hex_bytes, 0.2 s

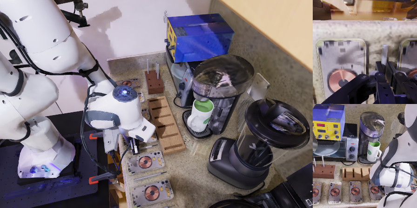R -89 732 393, 0 100 0, -25 0 97, 8. Camera 749, 0 75 66, 100 0 0

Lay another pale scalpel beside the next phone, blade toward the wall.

7FA8028047F7800803FFB
